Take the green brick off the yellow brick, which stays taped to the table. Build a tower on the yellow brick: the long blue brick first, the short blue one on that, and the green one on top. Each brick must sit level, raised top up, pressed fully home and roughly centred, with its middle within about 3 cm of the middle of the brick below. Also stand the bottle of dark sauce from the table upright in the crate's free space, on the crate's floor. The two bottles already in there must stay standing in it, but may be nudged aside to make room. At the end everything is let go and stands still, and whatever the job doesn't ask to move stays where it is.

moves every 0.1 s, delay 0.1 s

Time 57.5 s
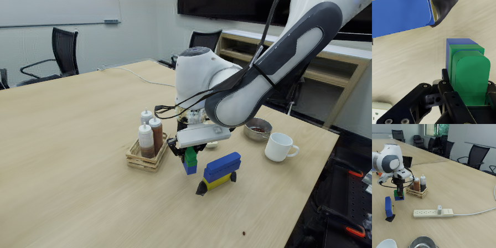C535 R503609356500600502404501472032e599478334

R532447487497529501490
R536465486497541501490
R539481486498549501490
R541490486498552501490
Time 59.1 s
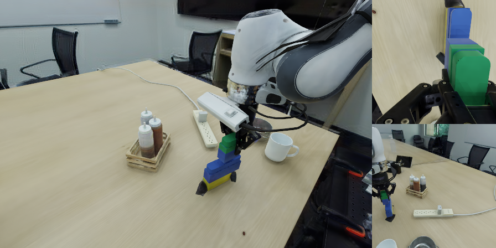C535 R536596349504600501449501586032e621456322

R488506499499501504490
R488506499499501504490
R491506499
R494505500
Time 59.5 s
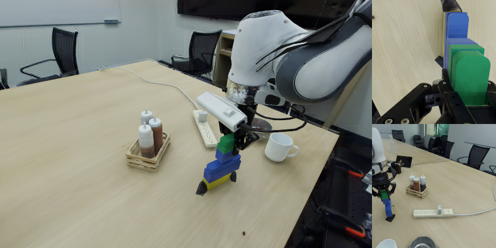C535 R534596348501600500451500587031e621456322

R496503501
R497500501
R498499501
R498498501
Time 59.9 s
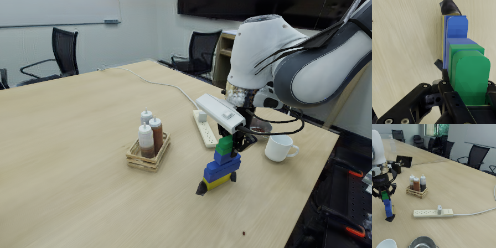C535 R533598348500600500451500587031e620457322

R498498501
R498498500
hold
hold
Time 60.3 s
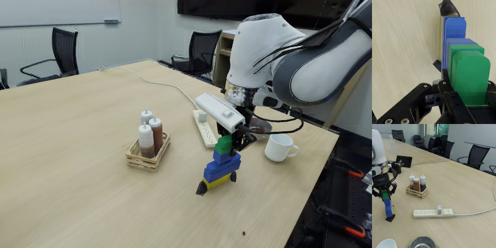C535 R532597348500600500450499587031e620457322

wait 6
R503503501
R504505502
R503506502
R503506502
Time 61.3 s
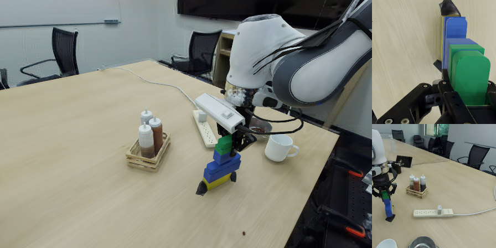C535 R533598348500600500450500587031e619457322

R502506502
R501505503
R500505503
R499506503
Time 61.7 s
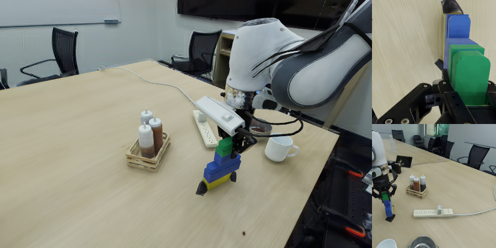C535 R534599348501600500450501587031e618458322

R498506503
R498506503
R497505503
R496504503
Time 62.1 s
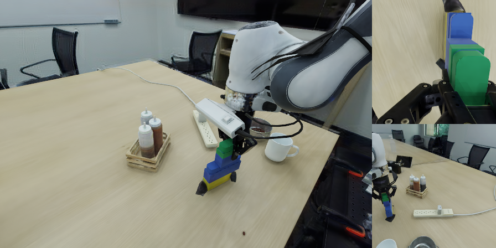C535 R534601348502600500450501587031e618458322

R496503503
R497503503
R497503503
R497503503
R498506503
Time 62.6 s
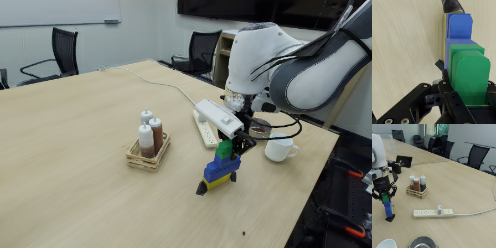C535 R534601348501600500450501587031e617458323

R500507502
R501509501
R501511501
R502510500
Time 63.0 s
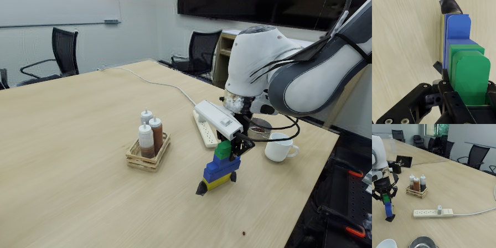C535 R533603349501600500450500587031e616459323

R501511500
R501511500
R501510500
R501506500
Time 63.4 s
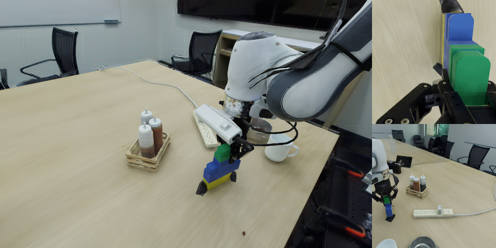C535 R533605349500600500450500587032e615460323

R501506500
R501506500
R501506500
R501506500
R501506499
R501506499
R501506499
R501506499
R501506499
R501506499
R501506499
R501506499
R501503500500500500532
R500500500500500500532
R500489500500500500532
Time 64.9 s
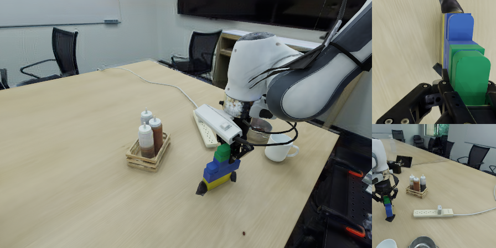C535 R533606349500600500450500587039e615460323

R501477500500500500524
R500454500500500500516
R502434499500500500507
R505426499
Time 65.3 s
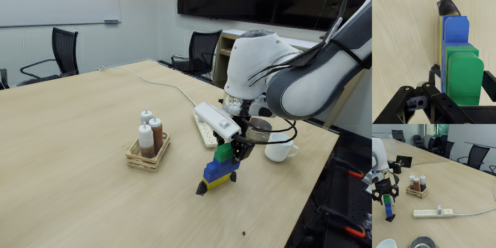C535 R531601349499600500450499587064e618458323

R508425499
R511439499
R512453499
R512471500501500497500
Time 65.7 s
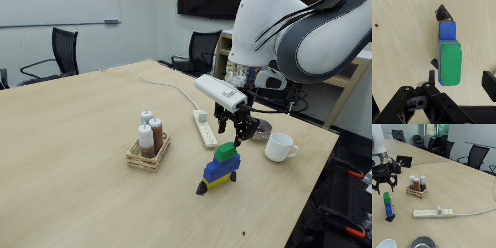C535 R531583349497600499450500587064e626453321

R512482501501500496500
R511489501502500496500
R510490501502500497500
R509490502502500497500
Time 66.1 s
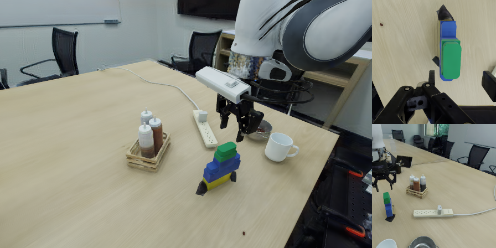C535 R531582349498600498450500587064e629452321

R509490502502500497500
R508490501502500497500
R505491500
R503494499
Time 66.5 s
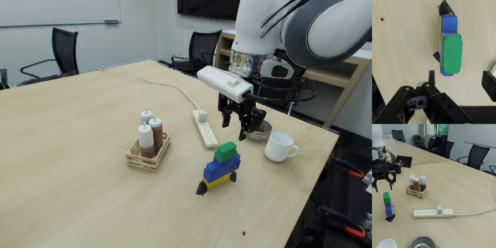C535 R533580349500600500450500586064e630452321

R501498499
hold
R500503500
R500503500
